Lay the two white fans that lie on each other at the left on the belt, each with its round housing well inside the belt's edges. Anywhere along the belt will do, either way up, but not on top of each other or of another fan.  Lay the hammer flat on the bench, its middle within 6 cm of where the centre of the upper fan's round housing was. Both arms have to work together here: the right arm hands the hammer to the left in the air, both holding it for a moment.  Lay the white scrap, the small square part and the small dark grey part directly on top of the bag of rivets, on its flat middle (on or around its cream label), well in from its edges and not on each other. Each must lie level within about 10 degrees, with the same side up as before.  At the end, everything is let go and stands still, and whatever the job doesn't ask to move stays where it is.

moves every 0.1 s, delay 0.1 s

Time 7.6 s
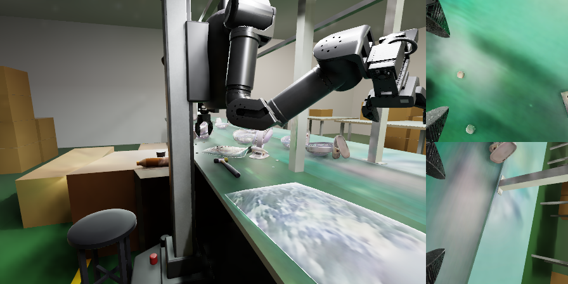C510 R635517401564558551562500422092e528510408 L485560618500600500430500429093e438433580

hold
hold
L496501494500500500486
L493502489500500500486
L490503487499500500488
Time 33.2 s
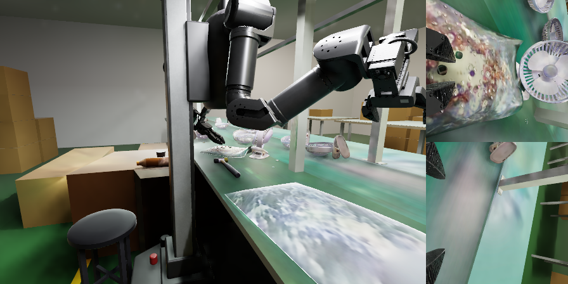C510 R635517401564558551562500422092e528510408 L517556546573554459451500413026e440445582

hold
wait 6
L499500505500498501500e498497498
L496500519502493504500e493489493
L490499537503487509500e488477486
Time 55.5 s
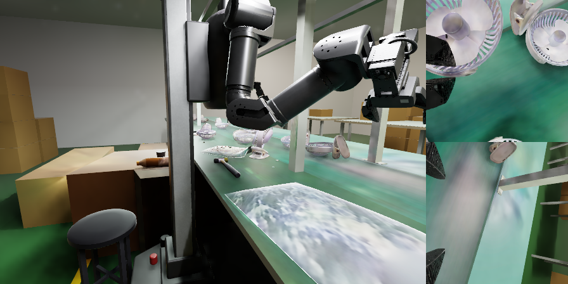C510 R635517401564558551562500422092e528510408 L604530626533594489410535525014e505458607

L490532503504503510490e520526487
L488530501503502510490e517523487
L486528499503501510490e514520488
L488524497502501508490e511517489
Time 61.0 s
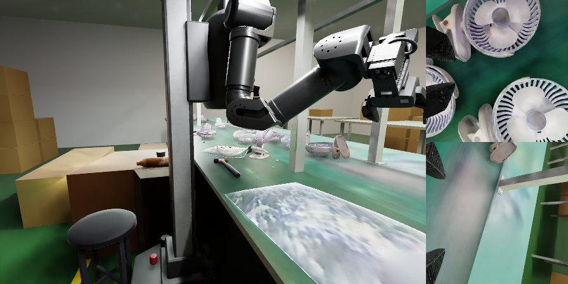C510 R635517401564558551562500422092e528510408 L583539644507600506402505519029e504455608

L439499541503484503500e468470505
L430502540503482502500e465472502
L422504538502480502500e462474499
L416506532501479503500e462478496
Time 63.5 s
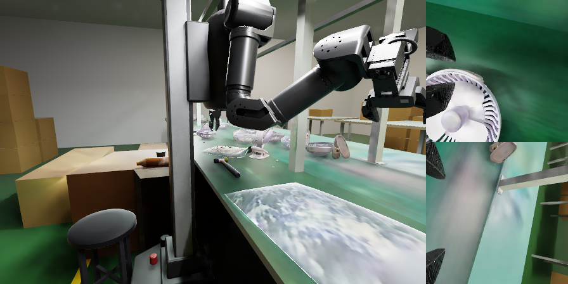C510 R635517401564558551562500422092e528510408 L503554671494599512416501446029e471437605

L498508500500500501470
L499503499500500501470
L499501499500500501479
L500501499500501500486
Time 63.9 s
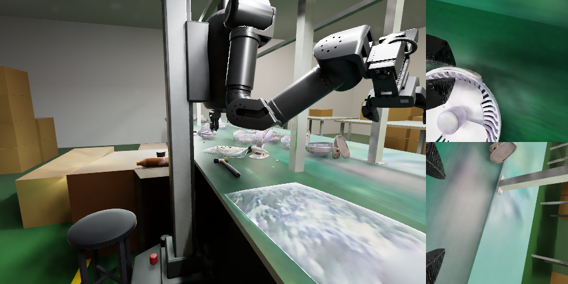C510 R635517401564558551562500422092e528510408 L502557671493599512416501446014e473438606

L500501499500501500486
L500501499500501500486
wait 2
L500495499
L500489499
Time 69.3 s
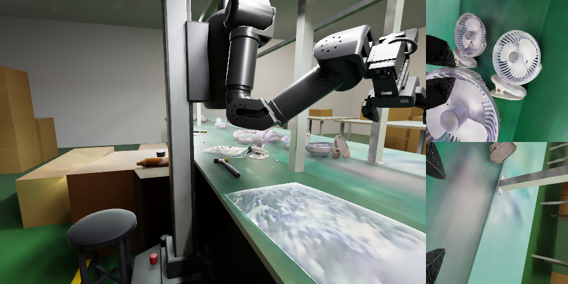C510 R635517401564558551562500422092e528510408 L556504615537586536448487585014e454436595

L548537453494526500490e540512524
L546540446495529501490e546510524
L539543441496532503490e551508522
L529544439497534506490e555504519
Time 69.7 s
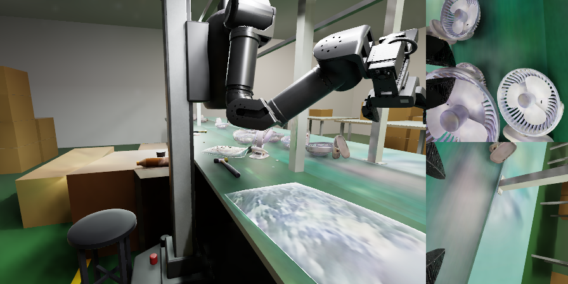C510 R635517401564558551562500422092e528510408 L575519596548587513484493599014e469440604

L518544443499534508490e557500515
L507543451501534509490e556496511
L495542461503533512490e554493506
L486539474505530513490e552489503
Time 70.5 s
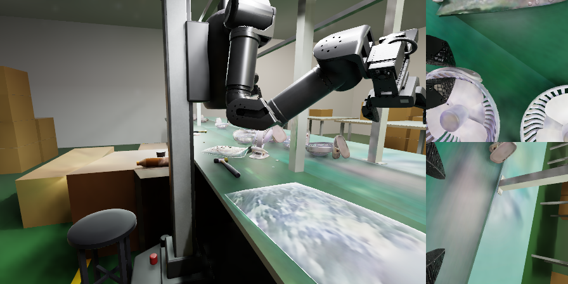C510 R635517401564558551562500422092e528510408 L576547571520597489566495575014e508435610

L491507506504507506490e514494497
L496503503502503503490e507498499
hold
hold
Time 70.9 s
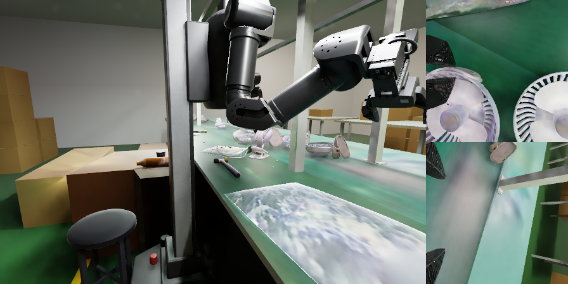C510 R635517401564558551562500422092e528510408 L573550573512599493573496568014e513433609

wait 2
L499507500
L500513500
L499511501
L498510501
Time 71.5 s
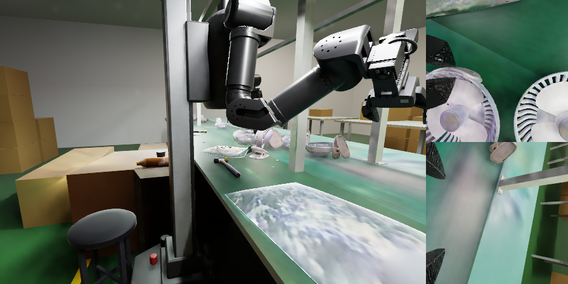C510 R635517401564558551562500422092e528510408 L573552573512599492573496568014e515434608

L500512501
L499509501
L499504500500500500517
L499501500500500500517
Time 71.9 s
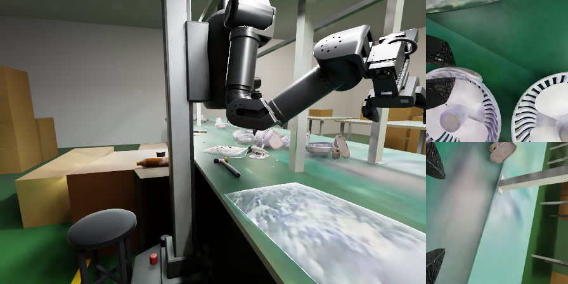C510 R635517401564558551562500422092e528510408 L573556573512599492573496568014e516435608

L499501500500500500514
L499501501500500500506
hold
L498501500
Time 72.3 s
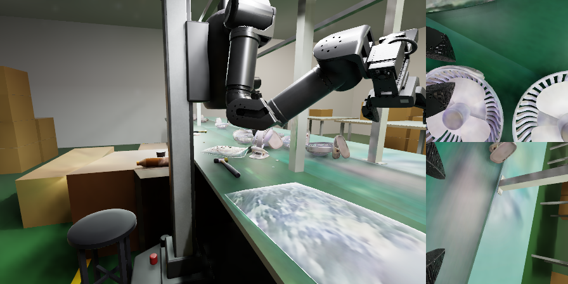C510 R635517401564558551562500422092e528510408 L574556573513599493573496568029e516435608

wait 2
L498494500
L498488501
L500484501
L501484501
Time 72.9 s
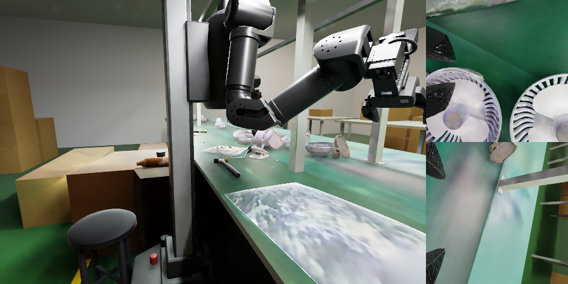C510 R635517401564558551562500422092e528510408 L572553573512599492573496568029e514434609

L501490501
L501490501
L500486501
L501483501
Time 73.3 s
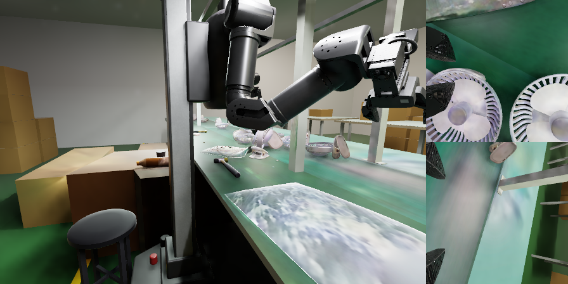C510 R635517401564558551562500422092e528510408 L571549573512599492573497568029e511433609

L502486501
L503492500
L503497500
L502498500
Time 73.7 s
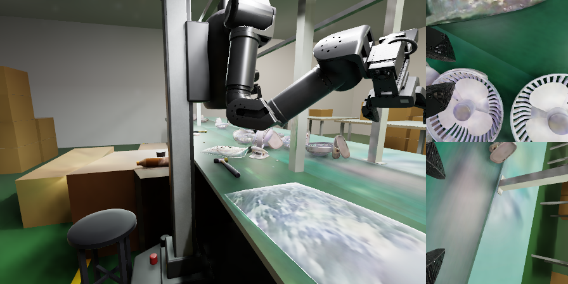C510 R635517401564558551562500422092e528510408 L571545573512599492573496568029e509432609

L502498501
L502498501
L502499501
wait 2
L503498499e503499500
L507493496501498499500e509497498
L511488492503497499500e516495497
L515483486503497500500e523494495
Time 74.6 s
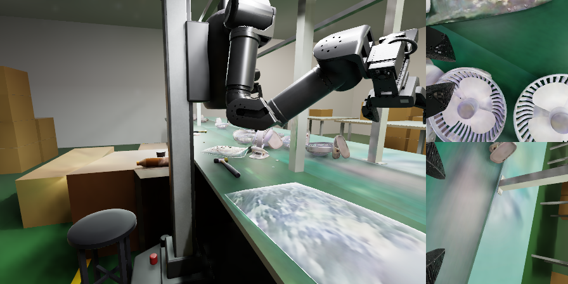C510 R635517401564558551562500422092e528510408 L573543572513599494572495570029e511431609

L515480479503498500500e527494493
L514478475503499500500e528494492
L509478471502501501500e527495491
L507479472e524496491
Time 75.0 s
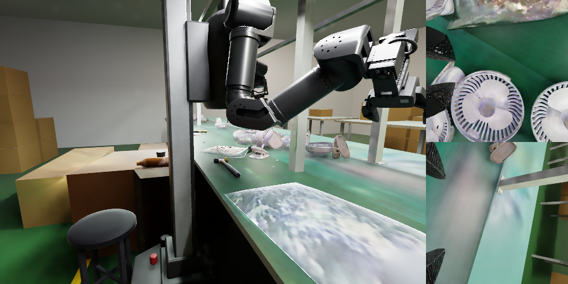C510 R635517401564558551562500422092e528510408 L577535564512599498569493572029e521429606

L504483476501502501500e519498493
L502490485e513500495
L501496493e506500498
hold
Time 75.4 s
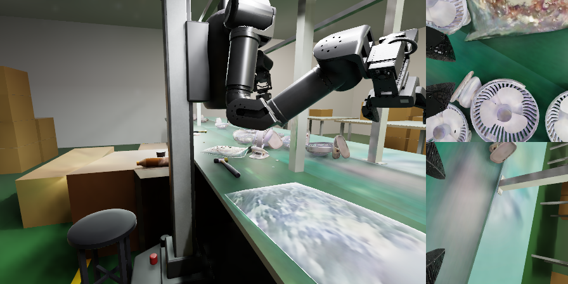C510 R635517401564558551562500422092e528510408 L579529556511599499570493571029e527428604

hold
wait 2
L502502498e503501499
L509504492499498499500e509504497
L518507483497494499500e516508493
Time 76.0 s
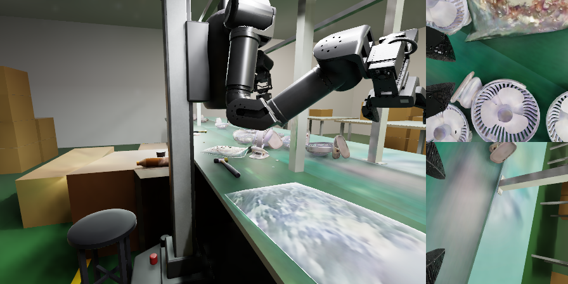C510 R635517401564558551562500422092e528510408 L579529555511599499570493571029e529429603

L526510474496489499500e524513489
L533514466495486499500e530519485
L536518460494483500500e533526481
L536522456494479502500e534533477
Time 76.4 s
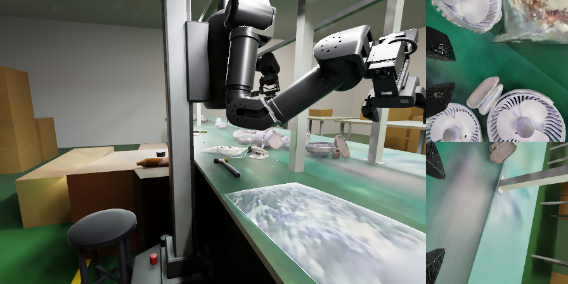C510 R635517401564558551562500422092e528510408 L590533544514599496557496582029e538435598

L532526453494475505500e533539472
L524529451495473509500e530544468
L513532451496472513500e525549464
L500534451496472517500e519551462
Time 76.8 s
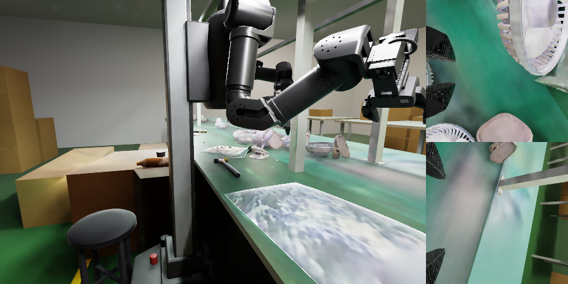C510 R635517401564558551562500422092e528510408 L602543526507600493523505597029e551450587

L486534453497473522500e512550461
L475531455498475526500e507548460
L467526457499478527500e502544461
L464519462499482526500e498537466
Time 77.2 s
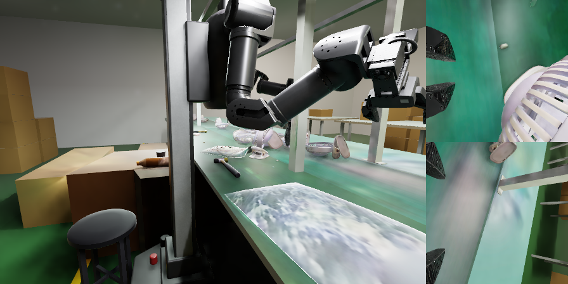C510 R635517401564558551562500422092e528510408 L595555508477597489483507598029e556469572

L465513467498487523500e496530471
L472508475499490518500e495522478
L483504485499494511500e497513486
L494501493499498505500e499505494
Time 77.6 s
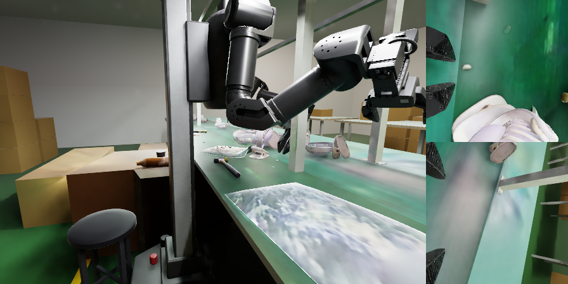C510 R635517401564558551562500422092e528510408 L583560497454587482465501594029e555480561

hold
hold
hold
hold
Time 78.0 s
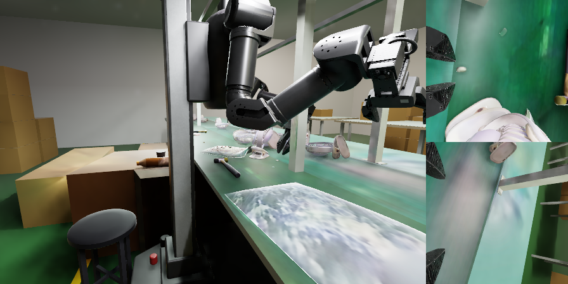C510 R635517401564558551562500422092e528510408 L582560495450585481464500593029e554481560

L497503498500499500495
L495505496500497500495
L494506497500497500500
L495506498500498500500e500495507
L496505498500498500500e502494506
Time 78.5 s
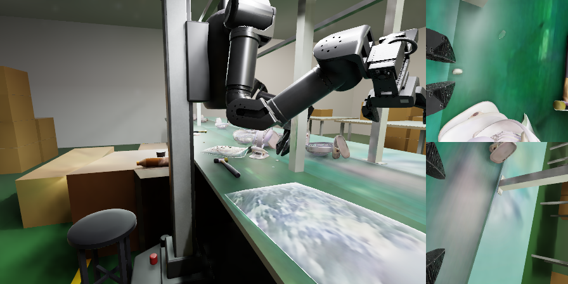C510 R635517401564558551562500422092e528510408 L580561493451584478461501592025e553482561

L496505502502498500500
L496505501
L497503500
L498504501
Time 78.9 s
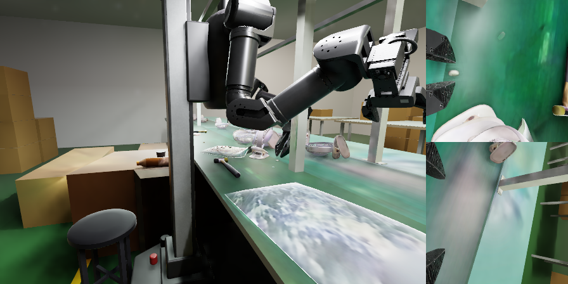C510 R635517401564558551562500422092e528510408 L579563493452585478458500591025e554481562

L499505501
L499506501500499500500
L498506500e502496502
L498505501e503496501
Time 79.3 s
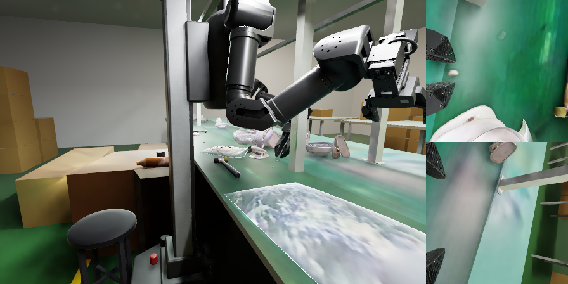C510 R635517401564558551562500422092e528510408 L579564492452585478458500591025e553481562

L500505503
L501505501
L500505501
L499505500
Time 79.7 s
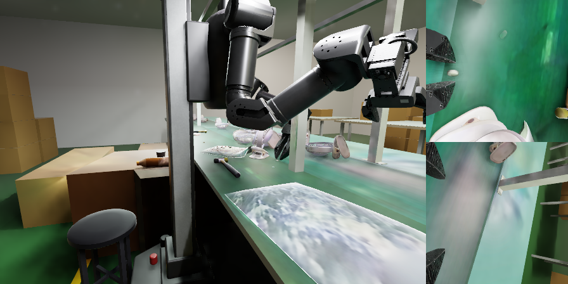C510 R635517401564558551562500422092e528510408 L579566492452585477457500590025e554480561

L498505500
L498505500
L499504500
L499503500
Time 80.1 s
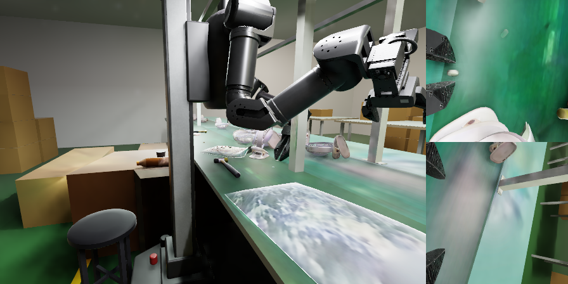C510 R635517401564558551562500422092e528510408 L578567492452585477457500590025e554481561

L499502500
L499502501
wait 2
L500501501
L500500501
L500500501500499500475
L500500500500499500475
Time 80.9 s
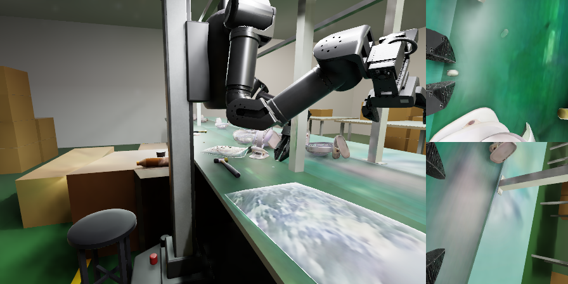C510 R635517401564558551562500422092e528510408 L578567492452585477458500591021e554481561

L500500501501500500483
L500500501501500500492
L500500501500500500492
L500500501500500500492
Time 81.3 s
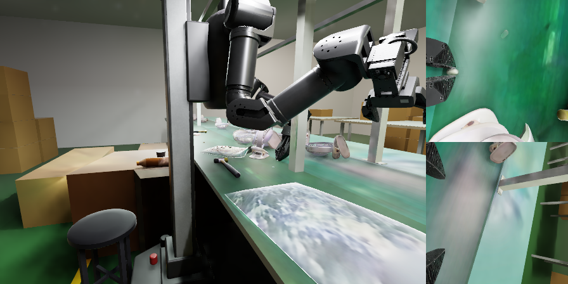C510 R635517401564558551562500422092e528510408 L578567492452585477457500590009e554481561

hold
hold
L502495500
L504489498
L507485496
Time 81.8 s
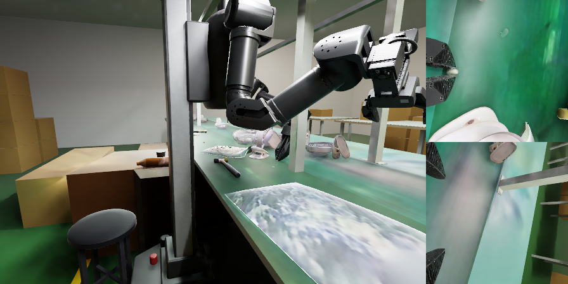C510 R635517401564558551562500422092e528510408 L578567493452585478457499590009e554481561

L507486495
L507486494
L507484493
L509483493
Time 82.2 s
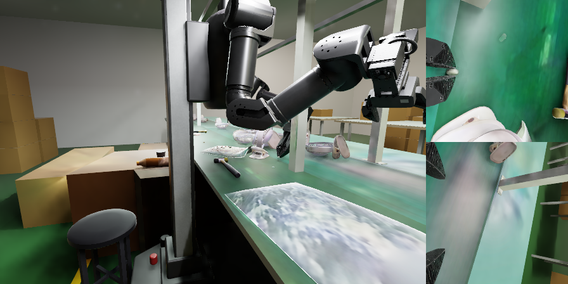C510 R635517401564558551562500422092e528510408 L580562492451585478457499590009e555479561

L506488494
L503493495e504494501
L502496496
L502498498
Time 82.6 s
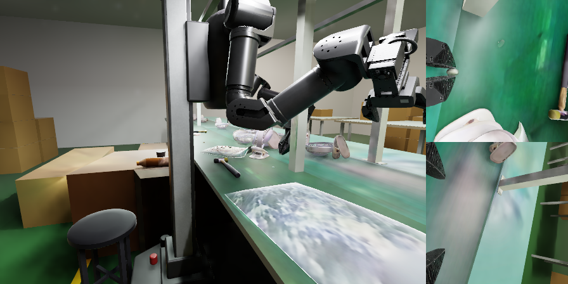C510 R635517401564558551562500422092e528510408 L581559491452585478457499590009e556477561

L501498497
L501497497
L501498497
L501498498
L501499499
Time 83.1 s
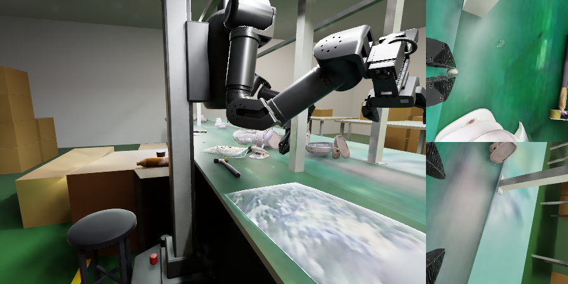C510 R635517401564558551562500422092e528510408 L582559491452585478457499590009e557477561

hold
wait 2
L501498500500499500492e500498503
L505494502499495499492e499494510
L510489507498490499492e497488520
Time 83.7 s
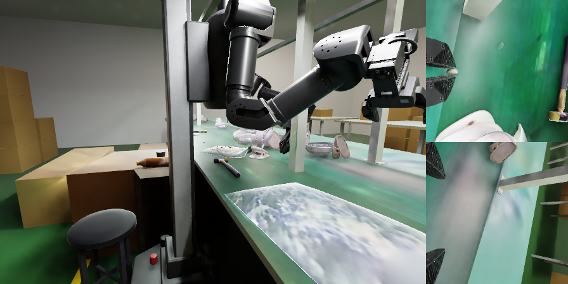C510 R635517401564558551562500422092e528510408 L582558490453585476455501590009e557476563

L514484513498485499492e495482529
L517478517497481499492e493476536
L518473521497478499492e488471541
L520471527498475499492e483467544
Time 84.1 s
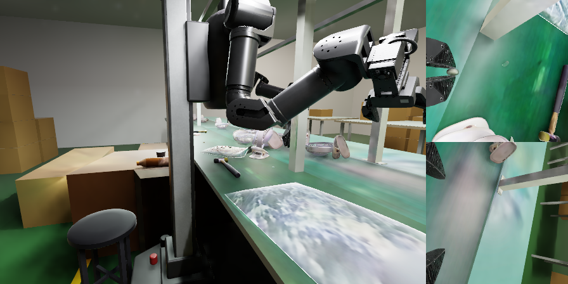C510 R635517401564558551562500422092e528510408 L589550493461583460435506576009e554468574

L519468531497472499492e476463546
L516467537498469499492e468461547
L510469543500467499492e460461545
L502470545500467500492e454462541
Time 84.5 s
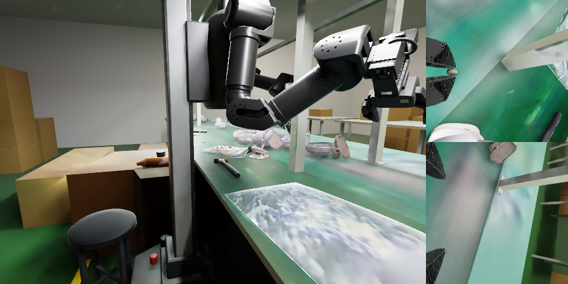C510 R635517401564558551562500422092e528510408 L598536505484581444409510540009e544454592

L494474547501467501492e448466536
L485479548502467501492e444472530
L475483544503470502492e441478524
L466487539503473503492e441484517
